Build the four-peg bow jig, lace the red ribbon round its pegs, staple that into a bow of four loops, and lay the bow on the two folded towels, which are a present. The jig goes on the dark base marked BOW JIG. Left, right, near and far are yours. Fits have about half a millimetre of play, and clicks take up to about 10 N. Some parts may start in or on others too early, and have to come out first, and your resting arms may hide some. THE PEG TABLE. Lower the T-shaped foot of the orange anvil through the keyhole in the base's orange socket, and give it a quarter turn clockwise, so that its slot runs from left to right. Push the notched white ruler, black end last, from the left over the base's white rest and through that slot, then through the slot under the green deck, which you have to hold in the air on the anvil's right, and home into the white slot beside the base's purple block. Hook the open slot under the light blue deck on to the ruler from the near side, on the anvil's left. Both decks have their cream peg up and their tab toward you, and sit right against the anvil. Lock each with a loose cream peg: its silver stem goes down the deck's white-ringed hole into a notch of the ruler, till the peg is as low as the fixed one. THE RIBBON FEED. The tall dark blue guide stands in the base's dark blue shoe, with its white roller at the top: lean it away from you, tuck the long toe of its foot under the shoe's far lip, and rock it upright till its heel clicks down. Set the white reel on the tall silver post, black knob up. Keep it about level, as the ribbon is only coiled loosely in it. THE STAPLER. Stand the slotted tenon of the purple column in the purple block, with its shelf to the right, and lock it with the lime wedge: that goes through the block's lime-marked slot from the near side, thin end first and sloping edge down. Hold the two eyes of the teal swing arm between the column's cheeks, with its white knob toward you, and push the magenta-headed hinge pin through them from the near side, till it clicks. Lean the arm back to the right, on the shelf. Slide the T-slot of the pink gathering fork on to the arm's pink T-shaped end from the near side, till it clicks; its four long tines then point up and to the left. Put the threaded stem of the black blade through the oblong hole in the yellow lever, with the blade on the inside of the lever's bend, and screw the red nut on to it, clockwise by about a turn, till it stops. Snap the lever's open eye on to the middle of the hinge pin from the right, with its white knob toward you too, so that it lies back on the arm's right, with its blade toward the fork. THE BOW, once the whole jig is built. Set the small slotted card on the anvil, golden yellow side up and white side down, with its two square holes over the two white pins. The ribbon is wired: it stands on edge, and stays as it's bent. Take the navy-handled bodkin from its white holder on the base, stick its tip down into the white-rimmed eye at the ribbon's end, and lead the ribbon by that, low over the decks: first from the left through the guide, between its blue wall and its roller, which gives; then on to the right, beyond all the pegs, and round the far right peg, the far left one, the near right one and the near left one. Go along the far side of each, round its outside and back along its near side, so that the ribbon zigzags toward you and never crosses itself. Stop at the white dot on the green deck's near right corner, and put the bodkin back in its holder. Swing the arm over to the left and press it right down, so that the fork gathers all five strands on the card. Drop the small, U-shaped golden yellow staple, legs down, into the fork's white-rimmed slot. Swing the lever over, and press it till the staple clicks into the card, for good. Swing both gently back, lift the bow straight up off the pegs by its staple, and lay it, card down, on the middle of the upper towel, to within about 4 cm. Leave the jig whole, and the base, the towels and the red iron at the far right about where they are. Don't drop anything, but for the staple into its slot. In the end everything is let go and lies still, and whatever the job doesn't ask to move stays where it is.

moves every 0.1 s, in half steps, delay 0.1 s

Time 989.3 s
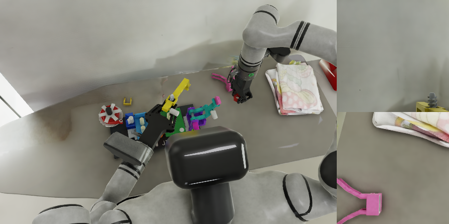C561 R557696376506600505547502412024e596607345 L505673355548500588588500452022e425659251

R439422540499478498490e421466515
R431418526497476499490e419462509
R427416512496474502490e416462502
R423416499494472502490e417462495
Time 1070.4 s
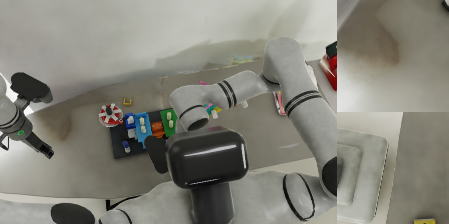C561 R514712325501600500457500590042e561621346 L418685323501600500588500452033e406589274

R499510498
R497510499
R498512501
R499512498
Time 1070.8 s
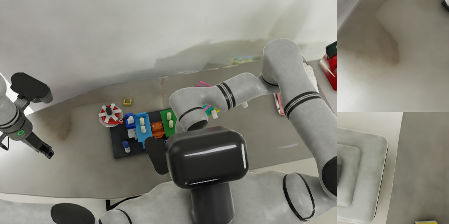C561 R514714325501600500457500590042e561622346 L418685323501600500588500452033e406589274

R501508497
hold
hold
R499500498498500501460
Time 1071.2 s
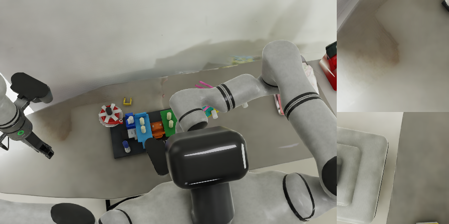C561 R514715325501600500457500590042e561623346 L418685323501600500588500452033e406589274

R499500498498500501460
R498500501500500500472
R498500501501500502473
R498500501501500502473
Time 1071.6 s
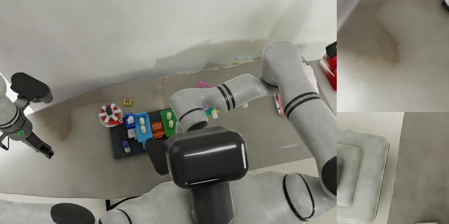C561 R514715325501600500457501590029e561623346 L418685323501600500588500452033e406589274

hold
hold
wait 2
R501488502
R501476502
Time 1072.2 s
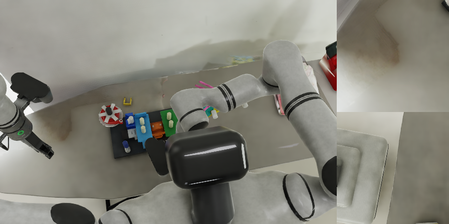C561 R514715325500600500457500590029e561623346 L418685323501600500588500452033e406589274

R499468503
R498470501
R498474501
R498474505
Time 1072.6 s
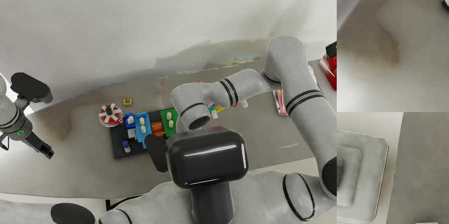C561 R514710325500600500457500590029e561620347 L418685323501600500588500452033e406589274

R495472509500502500490
R491470510
R491470510
R493472509502502499490
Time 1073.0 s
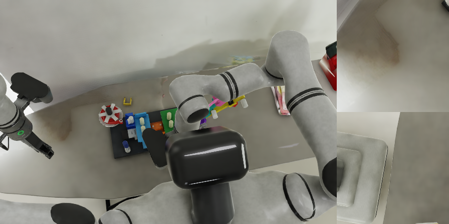C561 R513704326500600499458500591029e561616347 L418685323501600500588500452033e406589274

R494472511
R493470509
R495478509500502500490
R493482509
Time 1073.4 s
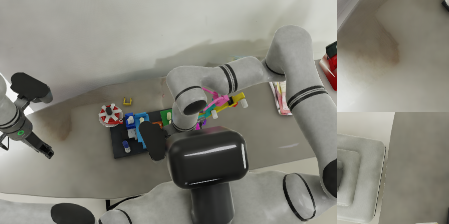C561 R511698328500600500460500591029e560613347 L418685323501600500588500452033e406589274

R490480513500504500490
R487476516
R487476516502502499490
R487476516502504499490
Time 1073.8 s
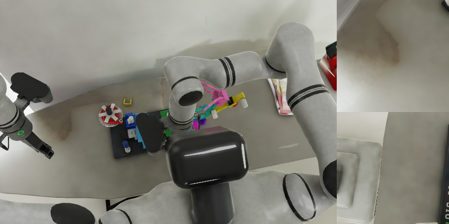C561 R510695330500600499462501592029e559610347 L418685323501600500588500452033e406589274

R487476515
R487476516500502500490
R490480511
R490484513500504500490
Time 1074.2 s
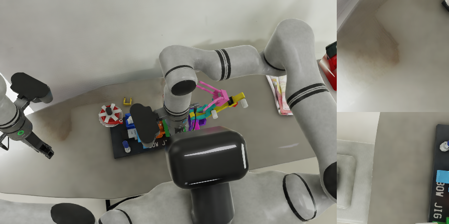C561 R507690334500600500464500593029e558608346 L418685323501600500588500452033e406589274

R487484516
R485482520500504500490
R482482519500504500490
R484484518500504500490
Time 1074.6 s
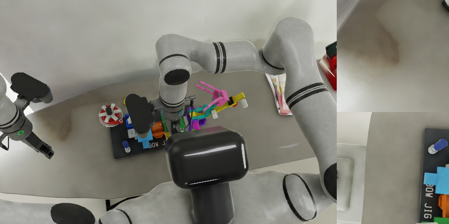C561 R504687337500600499467501594029e556606346 L418685323501600500588500452033e406589274

R483484516500504500490
R484484518500504500490
R488488512
R488496512500502500490
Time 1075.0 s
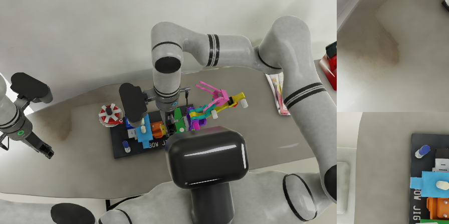C561 R501684341500600499470501595029e553604345 L418685323501600500588500452033e406589274

R483500516500504500490
R481502521502506499490
R481504521
R480504520500504500490
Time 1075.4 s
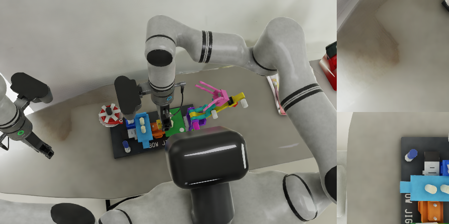C561 R499684345500600500473500596029e551604344 L418685323501600500588500452033e406589274

R480504520
R480502520500504500490
R486502513
R493512505
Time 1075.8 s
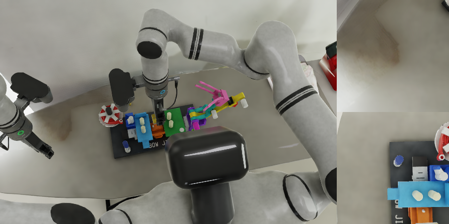C561 R495685350500600499476501597029e546604342 L418685323501600500588500452033e406589274

R494520502
R497522503
R497522503500502500490
R497520503
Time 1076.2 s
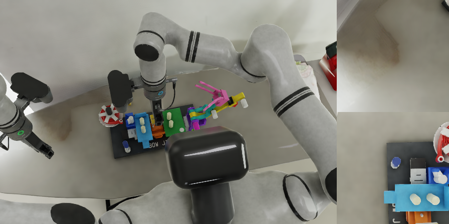C561 R494688351500600500476500597029e545606341 L418685323501600500588500452033e406589274

R496518502
R498516501
R499514503
R499508503
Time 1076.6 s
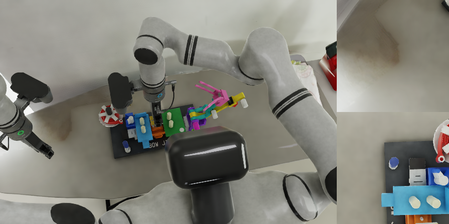C561 R493691351500600500477500597029e545608341 L418685323501600500588500452033e406589274

R500508500
R499510498
R499512498
R499512498
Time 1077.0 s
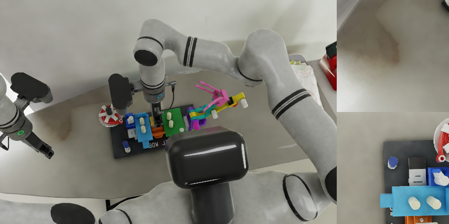C561 R493693351500600500477500597029e544609341 L418685323501600500588500452033e406589274

R500512500
R500510500
R500510500
R502512499
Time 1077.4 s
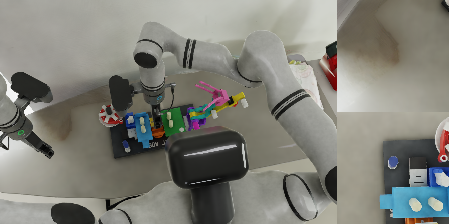C561 R493695351500600500477500597029e544610341 L418685323501600500588500452033e406589274

R502512499
R499512498
R499510498
R500508500
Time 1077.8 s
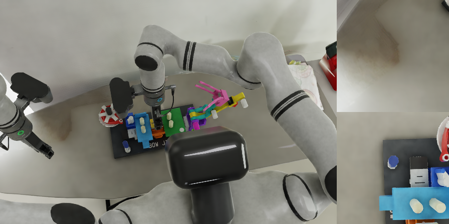C561 R493697351500600500477500597029e544611341 L418685323501600500588500452033e406589274

R500506500
hold
hold
hold
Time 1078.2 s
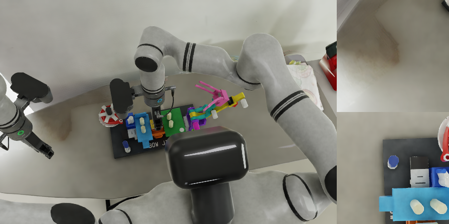C561 R493697351500600500477500597029e544612341 L418685323501600500588500452033e406589274

hold
R502500499
R502500499501502497490
R500504500
R499506498
R500506500
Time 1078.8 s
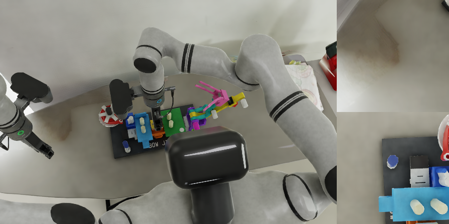C561 R493698351501600500478500598029e544612340 L418685323501600500588500452033e406589274

R500508500
R500510500
R502508499
R500506500
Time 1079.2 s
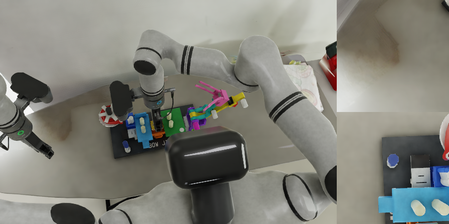C561 R493699351501600500478500598029e543613340 L418685323501600500588500452033e406589274

R500508500
R500508500
R500504500
hold
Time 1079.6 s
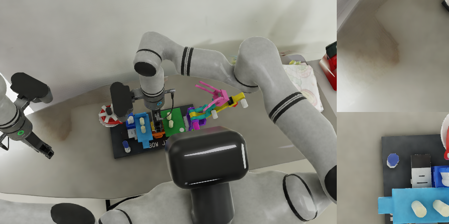C561 R493701351501600500478500598029e543613340 L418685323501600500588500452033e406589274

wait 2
R500502500500500500514
R500502500500500500508
R500502500500500500506
hold
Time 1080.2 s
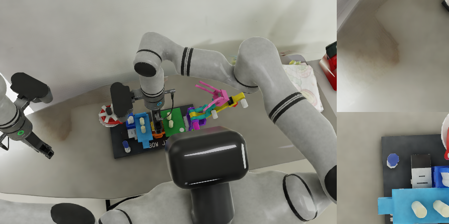C561 R493701351501600500478500598037e543613340 L418685323501600500588500452033e406589274

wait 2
R500486500
R500474500
R497468499
R499476498
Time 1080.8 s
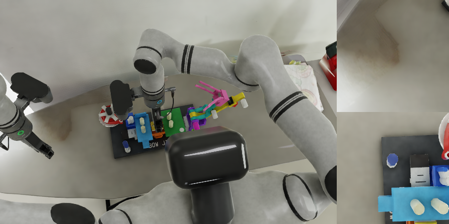C561 R493698352501600500478500598037e544612340 L418685323501600500588500452033e406589274

R499476498
R499470498
R497466499
R498476501
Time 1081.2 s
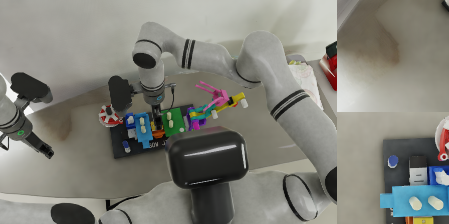C561 R493694351501600500478500598037e544610340 L418685323501600500588500452033e406589274

R498488501
R499496498
R499496498
hold
hold
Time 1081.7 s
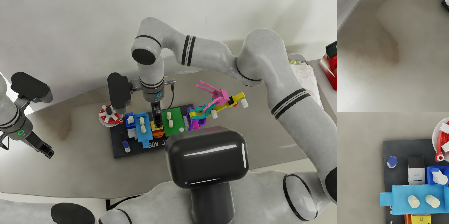C561 R493691352501600500478500598037e544608340 L418685323501600500588500452033e406589274

R501492497499500503500e509498505
R507474495494502507500e531490515
R520452496489504514500e558482527
R538428497486506519500e587476534
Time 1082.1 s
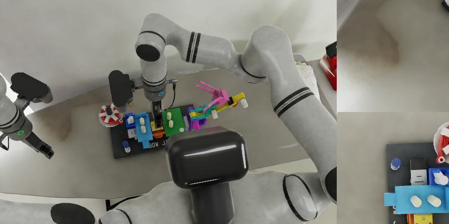C561 R493689350499600498478502597037e546607341 L418685323501600500588500452033e406589274

R558412499486508519500e610470533
R581406502490506517500e626466524
R602408499496504515500e638464512
R620418496500504511500e640466496
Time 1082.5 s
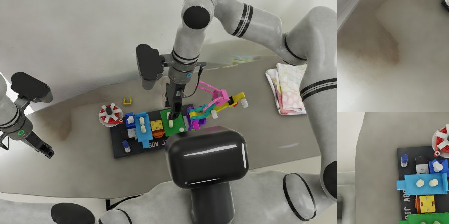C561 R503672348485598489479508597037e566601348 L418685323501600500588500452033e406589274

R629436490506504504500e634466481
R631454485507504497500e618468471
R618470481508504492500e596470465
R594484485508504492500e571476467
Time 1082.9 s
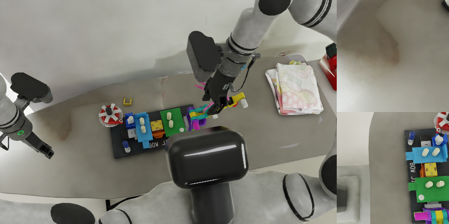C561 R530657344482598492479504598037e593594344 L418685323501600500588500452033e406589274

R559492490506502493500e542486477
R525498498e516494491
R504500500
hold
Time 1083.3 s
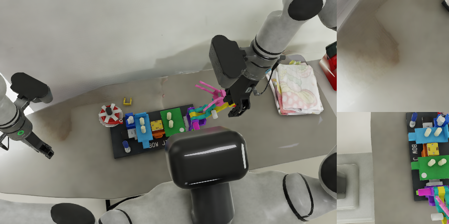C561 R540656343486599496480501598037e601591340 L418685323501600500588500452033e406589274

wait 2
R508508509e510504498
R531528530502502499500e529516492
R562556554504504498500e553528481
R598580564506504493500e570536470
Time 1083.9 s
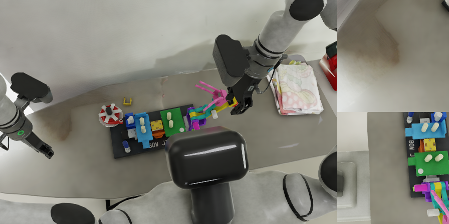C561 R544659347486599497480500598037e605593339 L418685323501600500588500452033e406589274

R627594561505504487500e574536459
R644598546504502483500e573532451
R646590526501500482500e565528448
R628572508500498485500e552520454
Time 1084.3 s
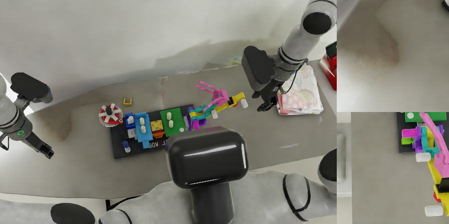C561 R566675358493600501479498598037e617599332 L418685323501600500588500452033e406589274

R582546497498498490500e532510469
R533518496e511502486
R505502502
hold
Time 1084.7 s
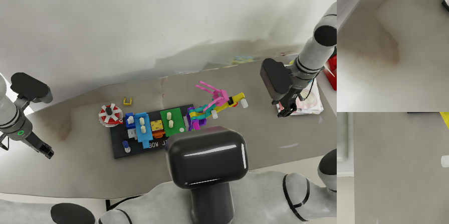C561 R584685358501600500477501597037e624602326 L418685323501600500588500452033e406589274

hold
hold
L530496504502488499493
L559490509504476500493
L569486514506478499495
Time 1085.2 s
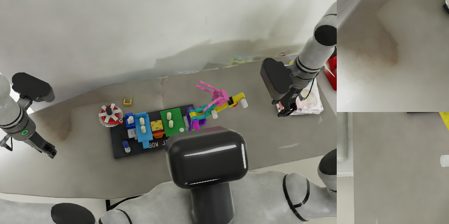C561 R584685358501600500477500597037e624602326 L422685324501600501591500459029e406589274

L567486514506478499500
L569488514506478499500
L569488514506480498500
L569488514506478498500
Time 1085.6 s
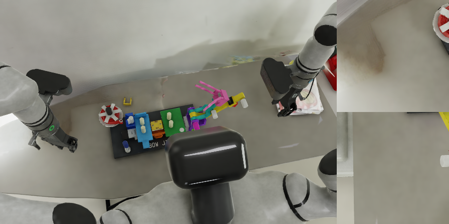C561 R584685358501600500477500597037e624602326 L434683326500600505597501475026e408587278

L571488513506476499500
L571488513506480499500
L571488513506480499500
L570488511506478499500
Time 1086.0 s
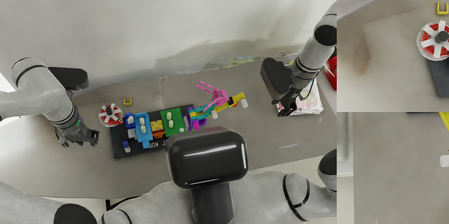C561 R584685358501600500477500597037e624602326 L448680328500600509600500494026e411587285

L566490511504482498500
L543494508502490499500
L535496505503492501500
L532494504503490501500
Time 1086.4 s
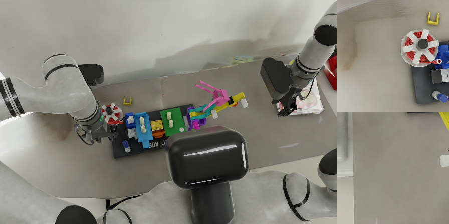C561 R584685358501600500477500597037e624602326 L461678330499599513599499510026e416586295

L535494505502492499500
L528496503502492499500
L523498503502494499500
L516498502502496499500
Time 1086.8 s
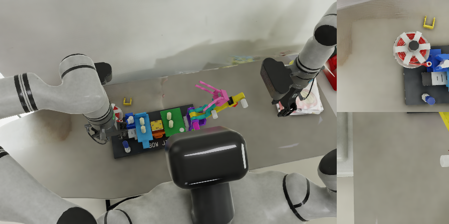C561 R584685358501600500477500597037e624602326 L466677331499599514599499517026e420585299

L513498501500496500500
L514498503501496502500
L516498502501496502500
L514498503502496499500
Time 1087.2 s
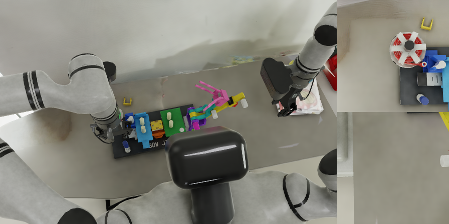C561 R584685358501600500477500597037e624602326 L470676332498599515598499521026e422585302

L507500501
hold
hold
hold
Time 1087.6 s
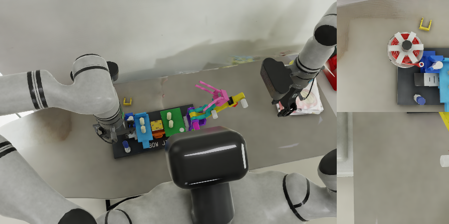C561 R584685358501600500477500597037e624602326 L471676332498599515597498522026e423585303

L502530504
L501560508501500502500
L502568506
L507564506501502502500
L504560505
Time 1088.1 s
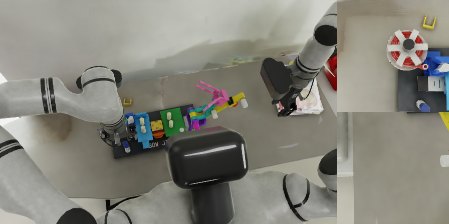C561 R584685358501600500477500597037e624602326 L471685334497599516597499523026e424590306

L503552503
L501534502
L501528502
L502526504
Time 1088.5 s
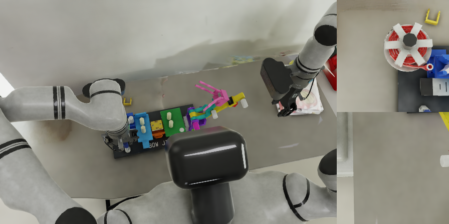C561 R584685358501600500477500597037e624602326 L471696335497599517598500522026e425597310

L501524502
L501514502
L500512500
L499514503
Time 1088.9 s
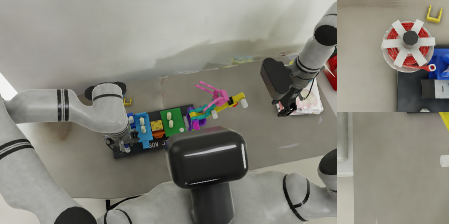C561 R584685358501600500477500597037e624602326 L471699335497599517598500522026e425600311

L498516501
L499516503
L501516502
L500512500
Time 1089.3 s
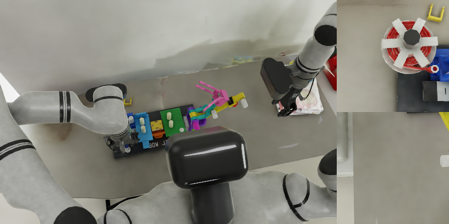C561 R584685358501600500477500597037e624602326 L471702336497599517598500522026e426602312

L499506498
hold
L500502500501500502473
L500502500501500502473
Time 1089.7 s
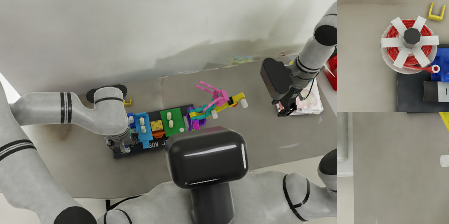C561 R584685358501600500477500597037e624602326 L471703336497599517598500522021e426602312

L500500500500502500485
L500500500500500500487
L500500500500500500487
L500500500500500500487
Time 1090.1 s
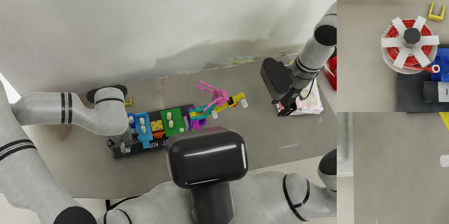C561 R584685358501600500477500597037e624602326 L471703336496598517598500522013e426602312

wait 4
L500480500
L500462500
L496438511
L492424523
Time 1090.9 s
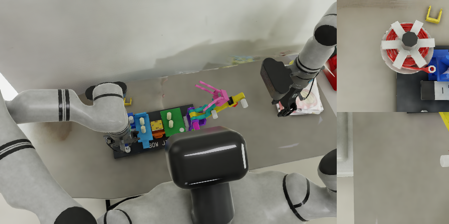C561 R584685358501600500477500597037e624602326 L471698336497599516598500521013e426599311

L483424557
L477430578
L481462561
L491494530
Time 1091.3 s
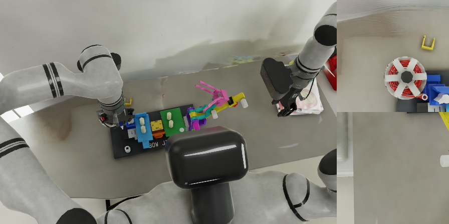C561 R584685358501600500477500597037e624602326 L468684347497598517598500521013e426592309

L495510513
L497508512
L497506512
L497506512
